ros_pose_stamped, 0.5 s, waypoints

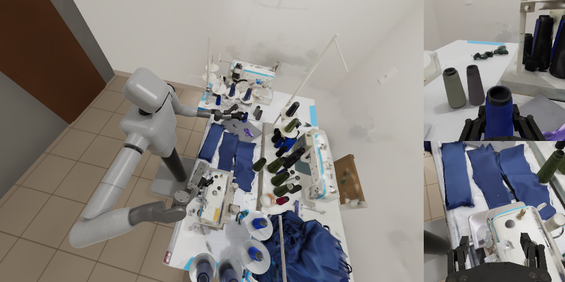R 347 -193 355, 20 71 -68, 96 -27 0, 72. L 538 477 125, 93 33 -13, 34 -94 0, 34. Camera 434 -430 1129, -11 50 -86, 98 22 0
right_pose: {position: {x: 0.3469, y: -0.1927, z: 0.3555}, orientation: {x: -0.729, y: -0.553, z: -0.321, w: 0.243}}
right_gripper: {position: 0.0718}
left_pose: {position: {x: 0.5377, y: 0.4772, z: 0.1254}, orientation: {x: -0.742, y: -0.128, z: -0.649, w: 0.112}}
left_gripper: {position: 0.0343}

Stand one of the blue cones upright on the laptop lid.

right_pose: {position: {x: 0.3471, y: -0.1926, z: 0.3554}, orientation: {x: -0.729, y: -0.553, z: -0.321, w: 0.243}}
right_gripper: {position: 0.0720}
left_pose: {position: {x: 0.5387, y: 0.4760, z: 0.1194}, orientation: {x: -0.743, y: -0.128, z: -0.648, w: 0.111}}
left_gripper: {position: 0.0000}
